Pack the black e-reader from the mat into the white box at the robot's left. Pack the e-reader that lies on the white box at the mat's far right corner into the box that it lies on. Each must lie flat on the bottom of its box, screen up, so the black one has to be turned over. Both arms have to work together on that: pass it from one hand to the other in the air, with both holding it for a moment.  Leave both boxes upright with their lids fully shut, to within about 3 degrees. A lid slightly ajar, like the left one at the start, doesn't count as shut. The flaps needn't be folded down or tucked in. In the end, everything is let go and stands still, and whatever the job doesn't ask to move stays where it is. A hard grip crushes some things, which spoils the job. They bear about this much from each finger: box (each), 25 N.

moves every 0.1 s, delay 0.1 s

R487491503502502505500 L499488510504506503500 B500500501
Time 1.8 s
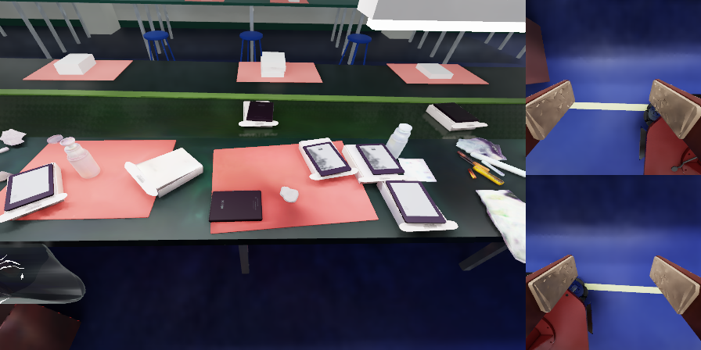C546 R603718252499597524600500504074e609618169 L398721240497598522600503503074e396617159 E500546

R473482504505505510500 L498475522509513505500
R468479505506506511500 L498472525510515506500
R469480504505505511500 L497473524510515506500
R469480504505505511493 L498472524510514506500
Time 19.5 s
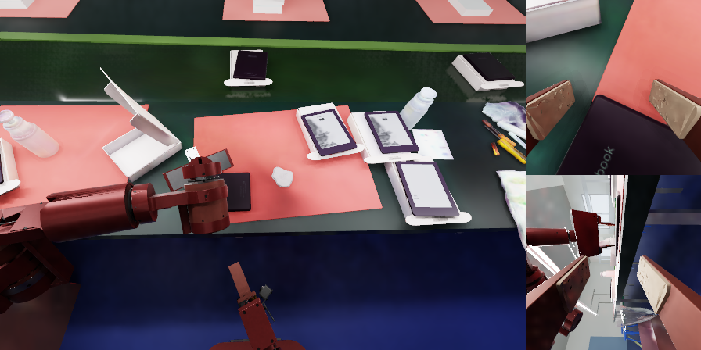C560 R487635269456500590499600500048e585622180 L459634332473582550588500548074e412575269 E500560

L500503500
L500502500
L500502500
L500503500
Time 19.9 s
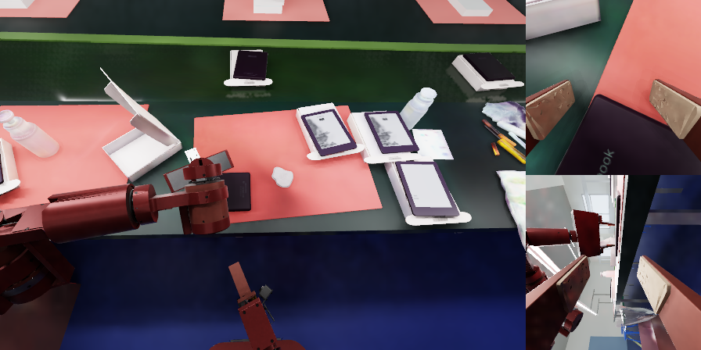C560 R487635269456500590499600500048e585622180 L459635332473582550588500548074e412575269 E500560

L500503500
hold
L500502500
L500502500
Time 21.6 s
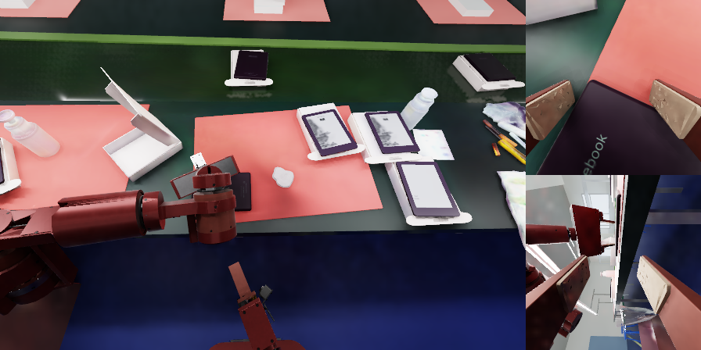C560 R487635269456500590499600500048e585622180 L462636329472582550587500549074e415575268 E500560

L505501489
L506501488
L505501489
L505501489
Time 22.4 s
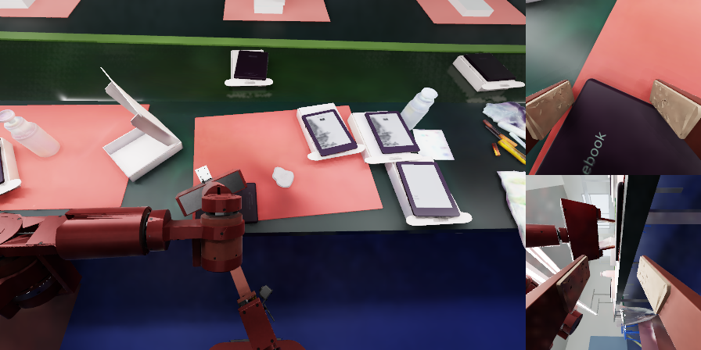C560 R487635269456500590499600500048e585622180 L467636320472582550587500549076e417576267 E500560

L506501488
L506501489
L505501489
L505501488
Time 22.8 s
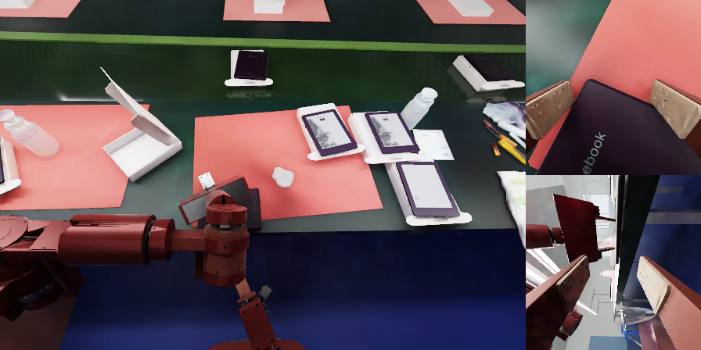C560 R487635269456500590499600500048e585622180 L469636315472582550587500549076e418577267 E500560

L505501488
L506501489
L506501489
L505501488
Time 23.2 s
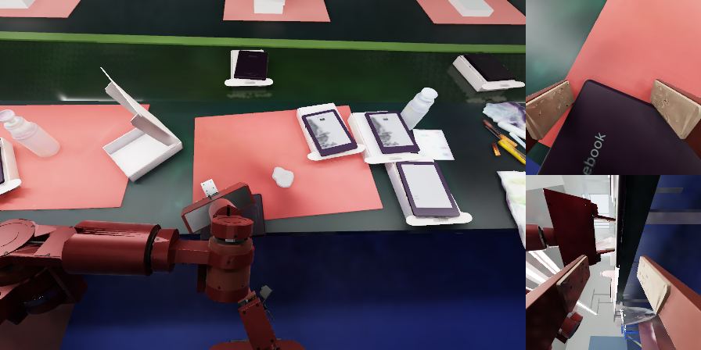C560 R487635269456500590499600500048e585622180 L471636311472582550587500549076e420578266 E500560

L505501488
L503490497e503490505
L502479505e501483509
L501474508500501495500
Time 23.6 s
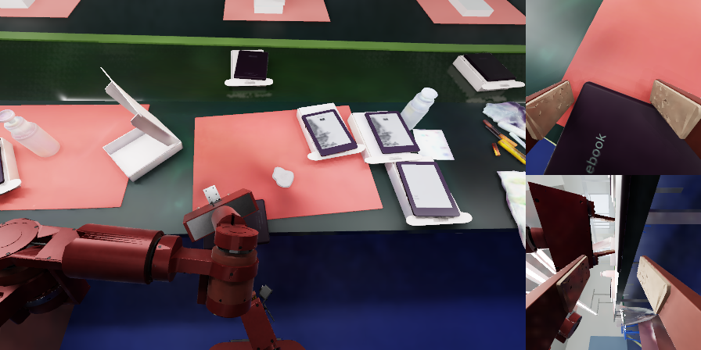C560 R487635269456500590499600500048e585622180 L473634307472582549588501548076e420577266 E500560

L500474507501502489500
L498480506501503486494
L498485504501504484494
L499486503501504483494
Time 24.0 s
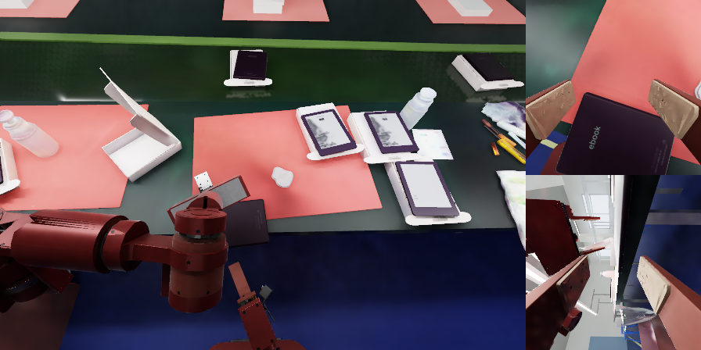C560 R487635269456500590499600500048e585622180 L473624310489585552588485544072e411574269 E500560

L498486502500504483495
L498486502500504483495
L498486503501504483495
L497486503501503483494
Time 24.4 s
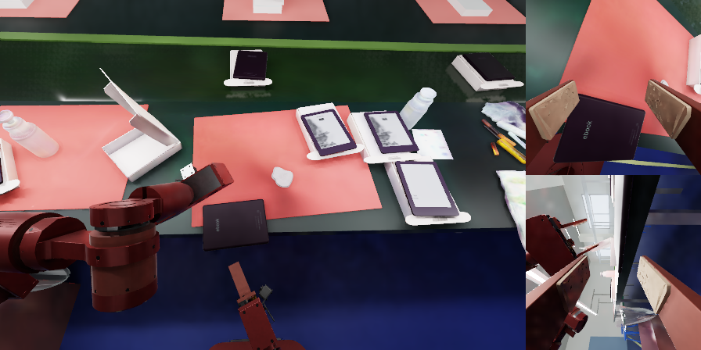C560 R487635269456500590499600500048e585622180 L473617311515584553584461538065e394578267 E500560

L498486502500503483500
L498486502500504483495
L498486502501504483500
L498487502501504483495
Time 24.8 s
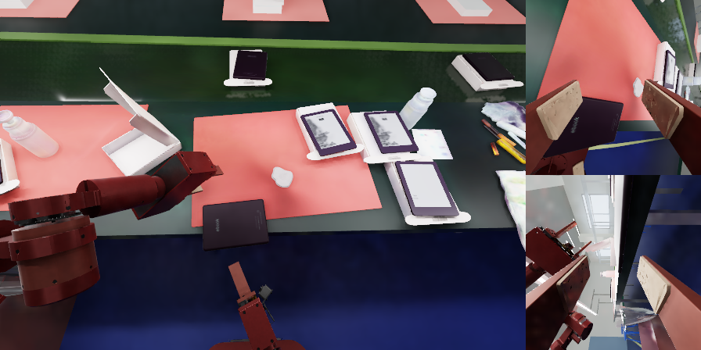C560 R487635269456500590499600500048e585622180 L472610312539575553572439533059e379582260 E500560

L499486502500504483500
L498486502500503483495e478516475
L498486501501503483495e481517474
L498486501500504483495
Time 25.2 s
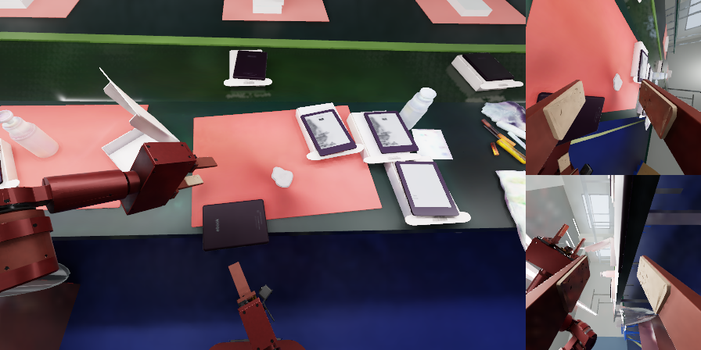C560 R487635269456500590499600500048e585622180 L472603313560561552556421527053e368588250 E500560

L498486502500504483500
L498486502500503483494
L499486501500504483495
L498486502500504483495
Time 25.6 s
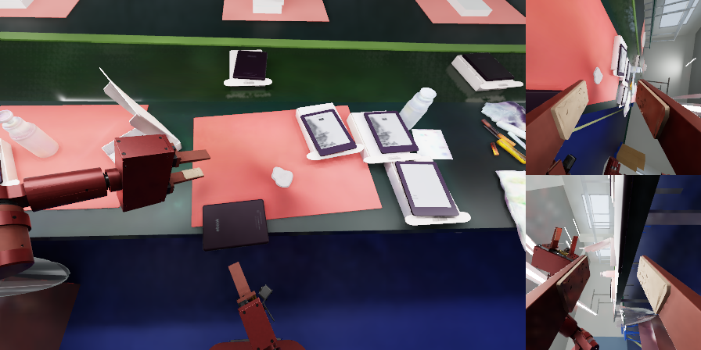C560 R487635269456500590499600500048e585622180 L471597314577542548535409523046e360591241 E500560

L498484502501503483500e489501487
L499491501500502490500e496502493
hold
hold
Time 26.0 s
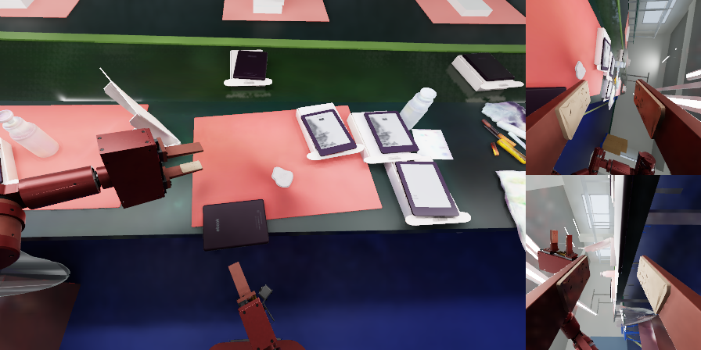C560 R487635269456500590499600500048e585622180 L471592314585526545518404521043e356591236 E500560

hold
hold
R496501504
R491501507
R489501508500501500500
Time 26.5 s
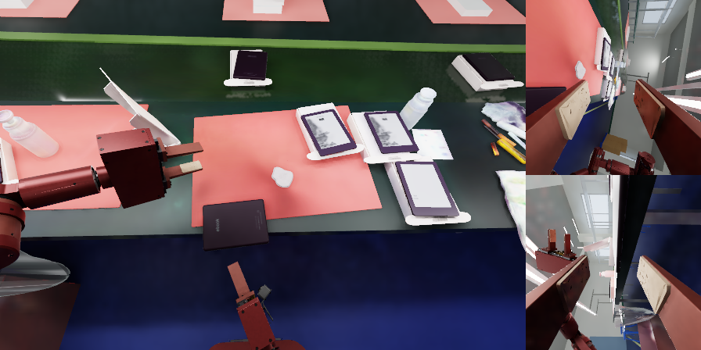C560 R486636269456500590500600500048e584622180 L471592314585526545518404521043e356591236 E500560

R489501508e480495498
R489500508500501500500e480495497
R489500508
R488501508500502500500
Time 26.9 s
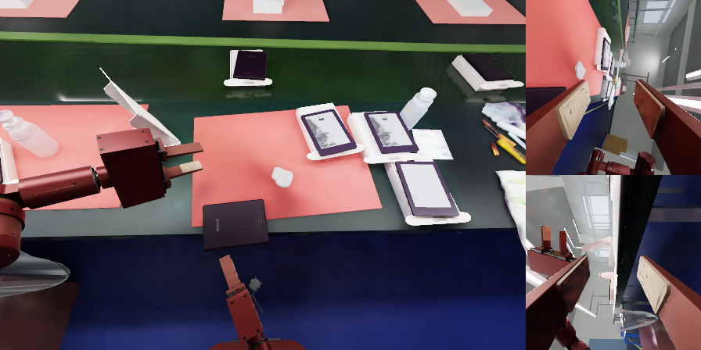C560 R481637273457500590500600500048e577621181 L471592314585526545518404521043e356591236 E500560

R489501508
R490500508
R491500509
R492500510
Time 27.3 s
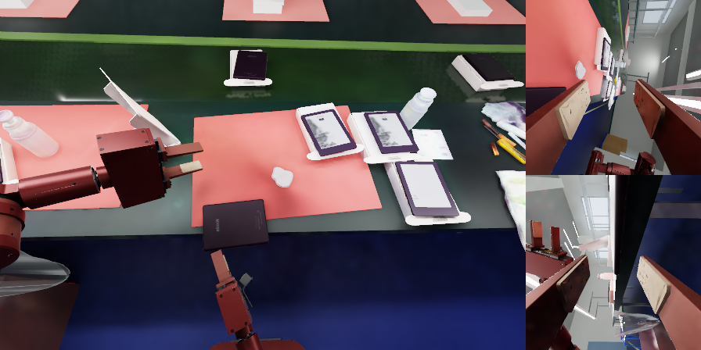C560 R477637276458500591500600500048e571620184 L471592314585526545518404521043e356591236 E500560

R494500510e489497504
R495499510500501500495e490497503
R496499511500501500495
R496500511
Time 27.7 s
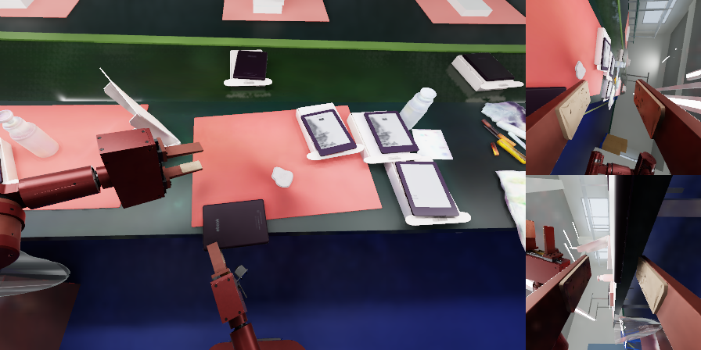C560 R474637281459500591500600500044e567619186 L471592314585526545518404521043e356591236 E500560

R496500511
R497500506500500500460
R499500501500500500460
R500500500500500500484
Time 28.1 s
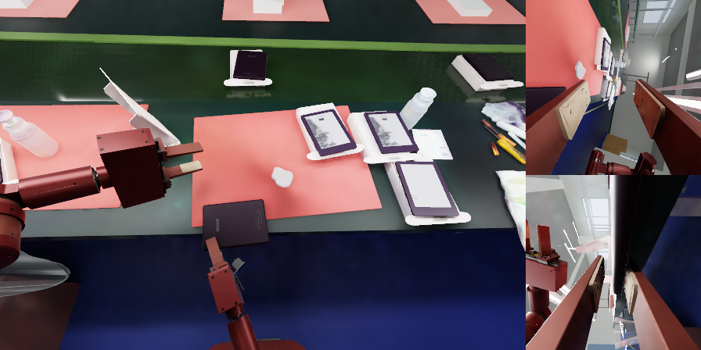C560 R473637284459500591500600500013e565619189 L471592314585526545518404521043e356591236 E500560

R500500500500500500493
R500500500500500500493
R500500500500500500493
R500491502500499500493
R500482504499498501493
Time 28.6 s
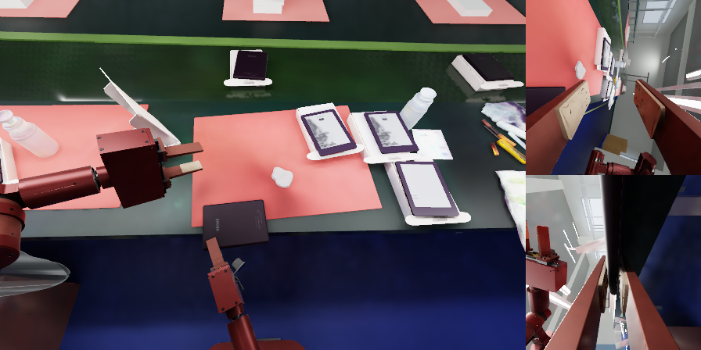C560 R472637284459500591499600499008e566619189 L471592314585526545518404521043e356591236 E500560

R502479507499497502493
R504477510499497502493
R511475517498496503493
R516474522497494504493
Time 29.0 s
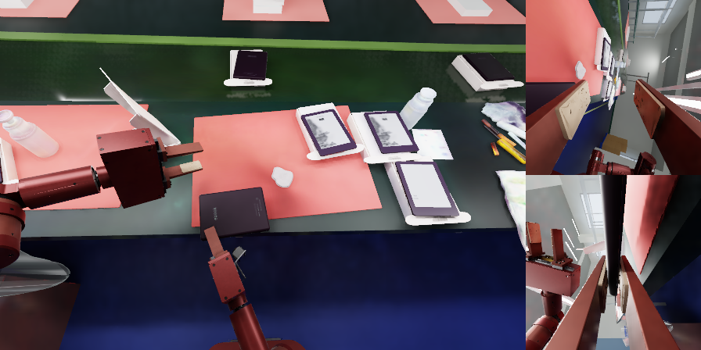C560 R473626288454500589496600498008e568619188 L471592314585526545518404521043e356591236 E500560

R519474523497493504493
R519474524497493504493
R517474524497493505493
R516472524496493505493
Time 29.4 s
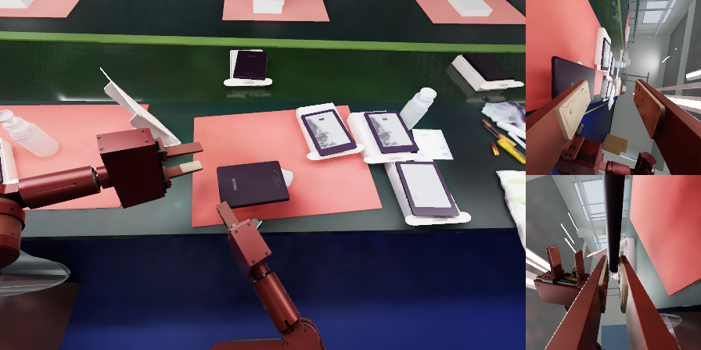C560 R481615299445501584491599493008e569619187 L471592314585526545518404521043e356591236 E500560

R513470522496492505493e459480492
R512469521495491507493e468485508
R509467521496490506493
R508466521496490506493
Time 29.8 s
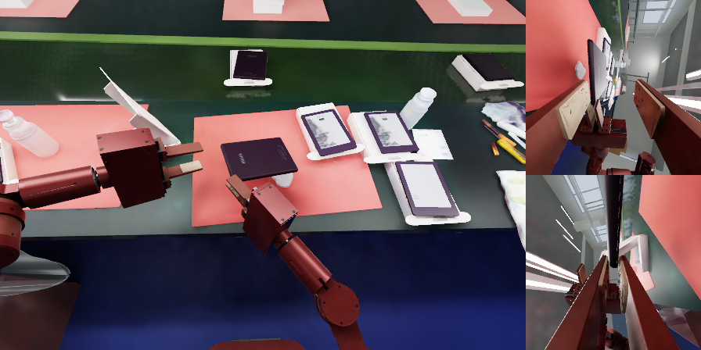C560 R486602308434502575484597483008e558614187 L471592315585526545518404521043e356591236 E500560

R504480512498494504493e502503524
R502495504e509506509
hold
hold
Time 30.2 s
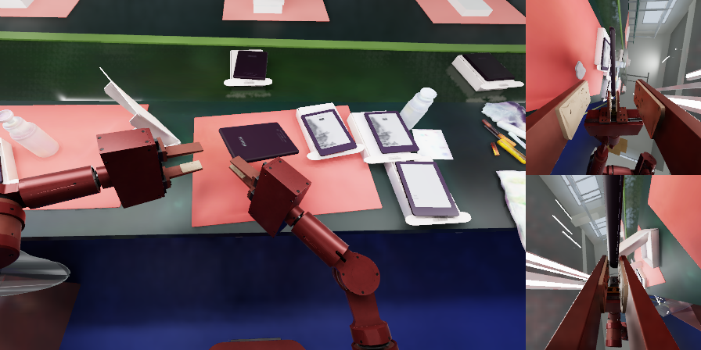C560 R488596313429501570481596479008e556613195 L471592315585526545518404521043e356591237 E500560

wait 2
R496495497 L504497502
R493491494501499499493 L507495503
R495494496e512507506 L505496502
R496495497e517510508 L505496502
